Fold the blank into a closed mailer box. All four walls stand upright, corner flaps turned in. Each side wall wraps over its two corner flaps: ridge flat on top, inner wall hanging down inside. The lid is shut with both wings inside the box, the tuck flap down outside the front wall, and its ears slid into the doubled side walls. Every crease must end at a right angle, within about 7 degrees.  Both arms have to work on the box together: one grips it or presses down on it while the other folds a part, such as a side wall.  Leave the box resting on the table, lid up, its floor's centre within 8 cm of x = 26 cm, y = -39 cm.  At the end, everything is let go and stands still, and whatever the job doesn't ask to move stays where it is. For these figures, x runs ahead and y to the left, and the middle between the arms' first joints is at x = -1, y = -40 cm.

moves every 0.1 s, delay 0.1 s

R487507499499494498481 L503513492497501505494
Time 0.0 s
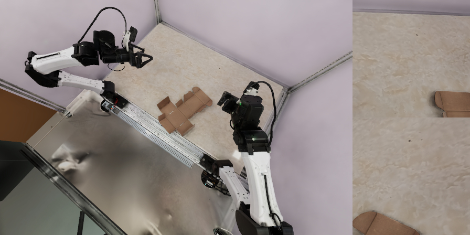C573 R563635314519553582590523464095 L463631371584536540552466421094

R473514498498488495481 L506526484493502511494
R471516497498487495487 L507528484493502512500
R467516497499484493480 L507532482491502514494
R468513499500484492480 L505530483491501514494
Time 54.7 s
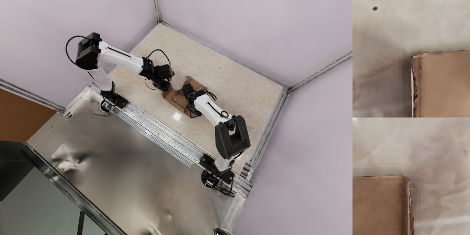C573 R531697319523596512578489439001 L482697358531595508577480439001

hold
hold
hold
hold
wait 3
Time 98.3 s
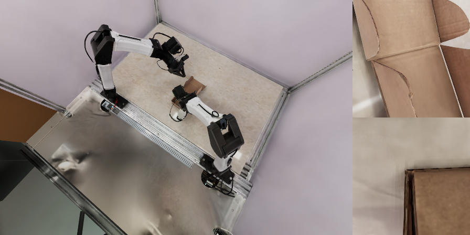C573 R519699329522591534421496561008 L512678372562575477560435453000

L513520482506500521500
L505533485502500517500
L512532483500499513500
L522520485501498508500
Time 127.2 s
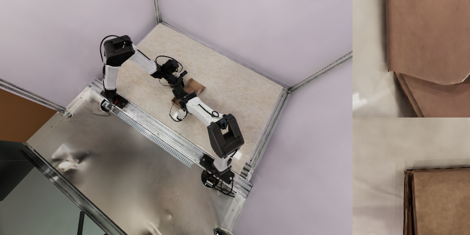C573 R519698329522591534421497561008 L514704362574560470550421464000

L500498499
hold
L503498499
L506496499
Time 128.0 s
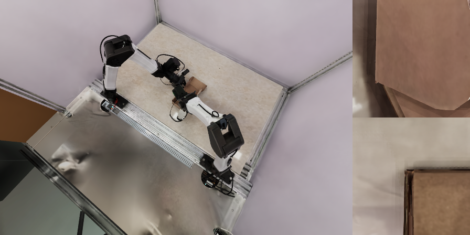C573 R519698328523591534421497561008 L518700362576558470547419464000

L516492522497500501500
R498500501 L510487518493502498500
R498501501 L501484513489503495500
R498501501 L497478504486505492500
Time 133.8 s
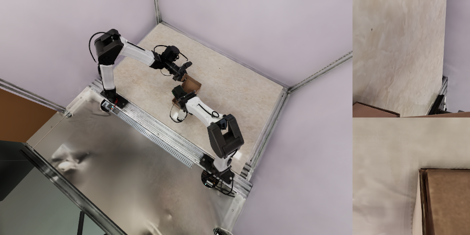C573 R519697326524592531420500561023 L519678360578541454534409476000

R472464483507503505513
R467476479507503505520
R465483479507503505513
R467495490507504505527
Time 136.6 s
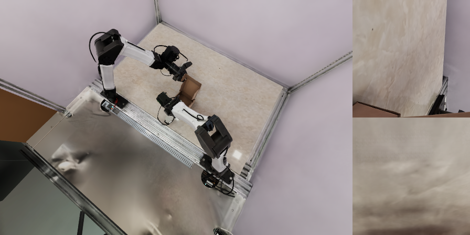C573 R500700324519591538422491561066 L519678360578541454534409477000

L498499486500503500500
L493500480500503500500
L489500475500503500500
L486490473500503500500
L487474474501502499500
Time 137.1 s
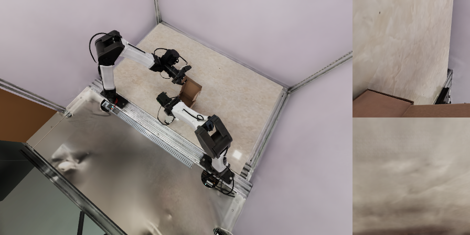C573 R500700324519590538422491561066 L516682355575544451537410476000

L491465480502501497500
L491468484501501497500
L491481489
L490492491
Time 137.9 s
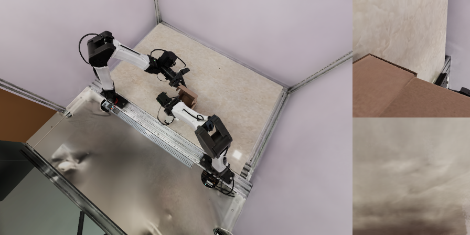C573 R500700324519590538422491561066 L512676347574543449535410474000

L495488495
L496490496
L496490496
L496490497
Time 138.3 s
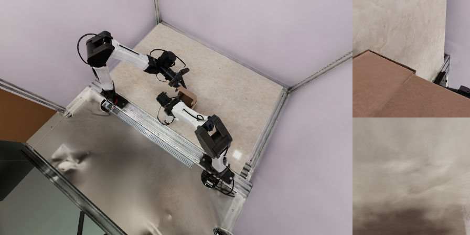C573 R500700324519590538422491561066 L512676346574543449534410474000

L496491497
L497494498
hold
L500503500
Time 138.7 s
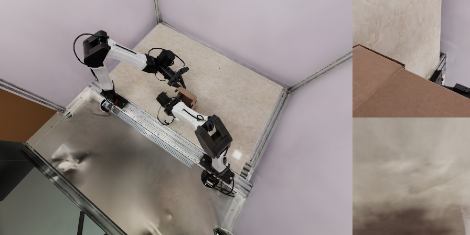C573 R500700324519590538422491561066 L511672346575542449534409474000

L500504500
L501503500
L501502500
L501502500
L501502500
L501502500
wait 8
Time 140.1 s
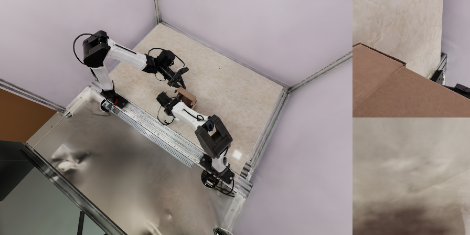C573 R500700324519590538422491561066 L511673345575543449535410474000

hold
hold
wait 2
L503499503501499500500
L506500505502498501500
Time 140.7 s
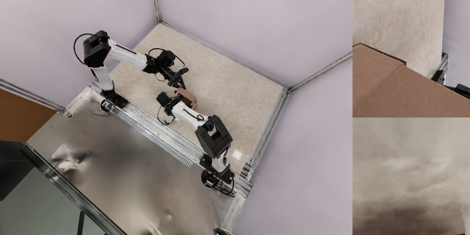C573 R500700324519590538422491561066 L511673345574543449535410475000

L509500507502497501500
L512499509502497502500
L513496510502499502500
L514495511502501502500
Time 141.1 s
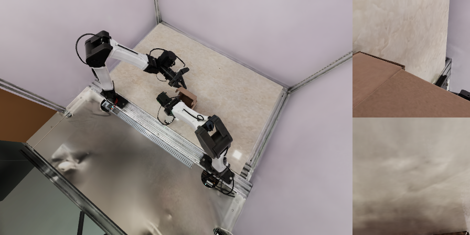C573 R500700324519590538422491561066 L513675347575545451537411474000

L513495512502502503500
L511496513502503503500
L510487512503506508500
L510477513504509512500
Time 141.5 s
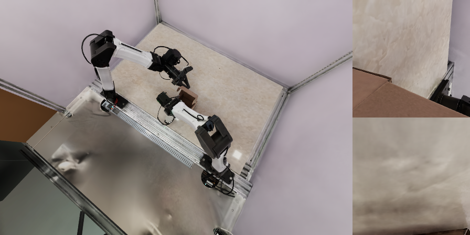C573 R500700324519590538422491561066 L518674348572548451540412473000

L507470509504511514500
L497473503503511516500
L486484496501511519500
L481490493499511522500
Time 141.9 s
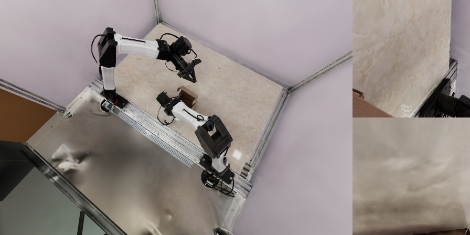C573 R500700324519590538422491561066 L525663351565556449543417464000

L482496494499509517500
L482500495498506513500
L481504496498504509500
L486502498498503505500
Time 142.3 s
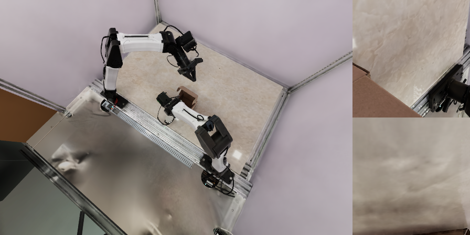C573 R500700324519590538422491561066 L523661351554565446552424461000

L492498499498502502500
L494496500
L496496499
L498495498
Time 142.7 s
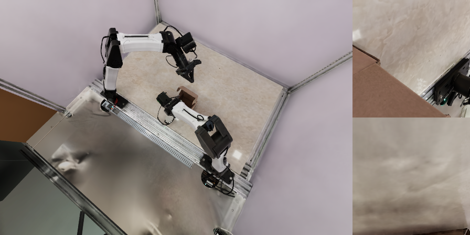C573 R500700324519590538422491561066 L521662350551566445554426461000

L499495499
L501495500
L501495501
L501496501
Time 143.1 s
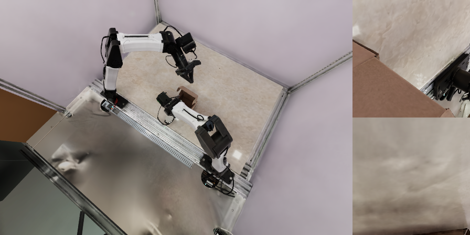C573 R500700324519590538422491561066 L520662349550566443554425461000

L501497502
L501498502
L501498502
L500499502
hold
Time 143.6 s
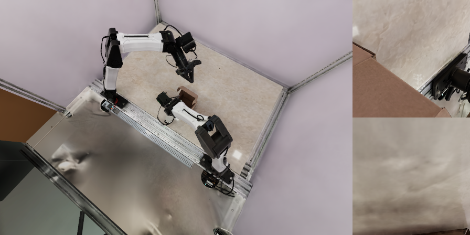C573 R500700324519590538422491561066 L520661349550565443553425461000

hold
L495501495
L490503488
L485504482501498500500
L482502477
L487499478501498498500
L491500480502498497500
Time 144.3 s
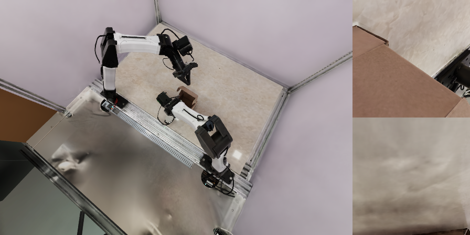C573 R500700324519590538422491561066 L515664346549566443555426462000

L493504483502498498500
L492508485502497499500
L495506489502497500500
L495504489502497499500
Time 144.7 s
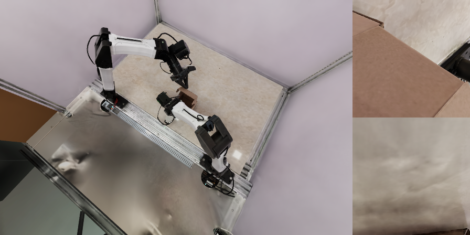C573 R500700324519590538422491561066 L512665341550565442554425462000

L496503490502498499500
L494505490502498500500
L495503491502498500500
L495504492503498500500
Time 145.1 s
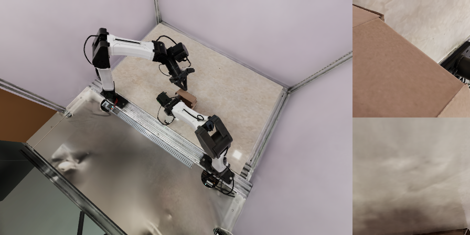C573 R500700324519590538422491561066 L511666339551564443553424462000

L494505491503498500500
L493505491502498500500
L493506490502498501500
L495505493502498501500
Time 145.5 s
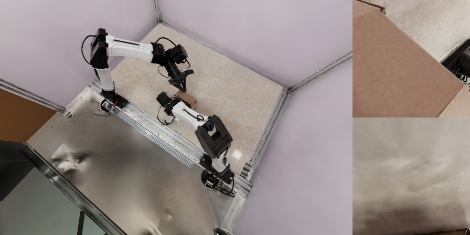C573 R500700324519590538422491561066 L510667338551564443553424462000

L497503495502498501500
L498502496502498500500
L498502497502497500500
L497503496502498500500
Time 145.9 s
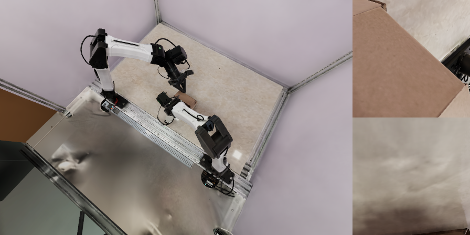C573 R500700324519590538422491561066 L510667337551564443553424462000

L497502496502498501500
L498501497
hold
hold
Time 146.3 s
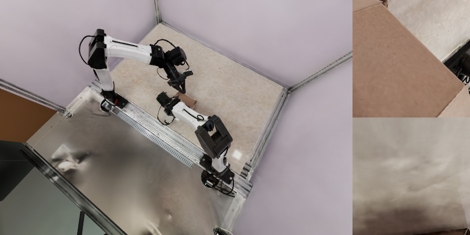C573 R500700324519590538422491561066 L509668336551565444554425461000

hold
hold
hold
hold
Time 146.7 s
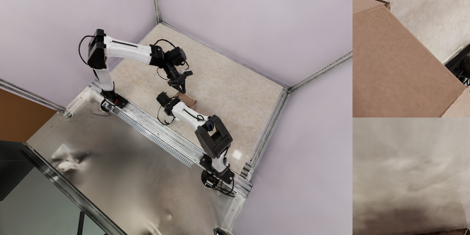C573 R500700324519590538422491561066 L509668336552566445554425462000

R493498487
R486495474500498501500
R483494469
R479491461501497501500
R478490460
R484492464501500500500
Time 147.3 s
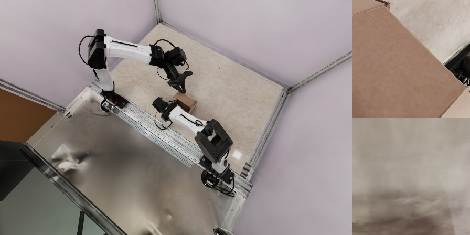C573 R494698316516591539419490558066 L509668336552566445554425462000

R503490467503501502467
R521487471505502505467
R534482472507503508478
R531476478510503512466 L496503494
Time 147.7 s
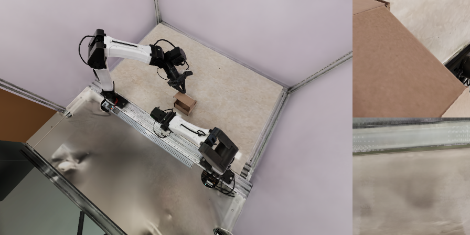C573 R496696303515591539418490556034 L509668336552566445554425462000

R526476483511503514466 L493506489
R526481483511502514482 L491509485500499500500
R524483490510505516500 L490509480
R521483496509508519500 L491510480
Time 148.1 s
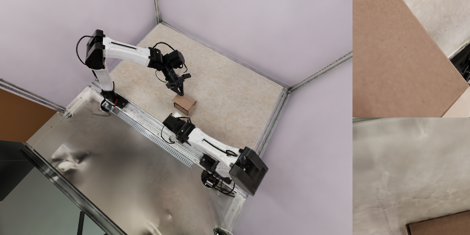C573 R507688295505588548421475556000 L506671333550566444555426461000

R510488502506507515500 L496506487501498498500
R506490503505507516500 L503507497501496497500
R504493501504506515500 L508509505502495496500
R507494499503507515500 L508512508503495496500
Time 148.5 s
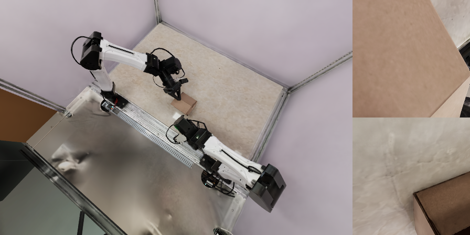C573 R513683295497584555429460558000 L503674328550566445555426461000

R503494501503505513500 L507509507503496497500
R499494502502504512500 L508502506502497497500
R499498502501504510500 L507500505501497498500
R500498501501504510500 L505500504
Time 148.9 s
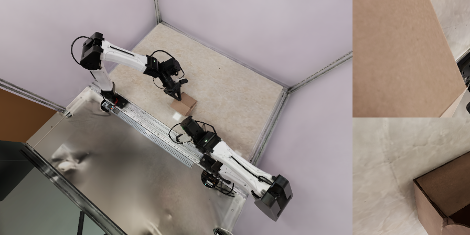C573 R517680294492581558436451560000 L503676329553566447554425461000

R500497501502504510500 L504501503
R500496501502503510500 L504502503
R500496501502503510500 L503502503
R499497502502503509500 L502502502
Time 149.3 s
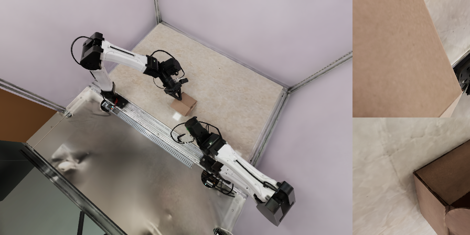C573 R519678294489580560442447561000 L504676329554566448554425462000

R496499502501502508500 L501502501
R494501503500501506500 L500502500
R493503503500501505500 L500502500
R493503503500501504500 L500502500
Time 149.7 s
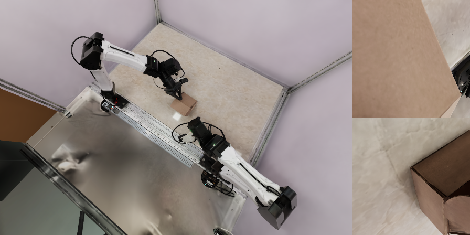C573 R520677293487578561445444561000 L504676330555566448554425462000

R493503503500501504500 L500502500
R493502503500501504500 L500502500
R494502503500500503500 L500502500
R495503502
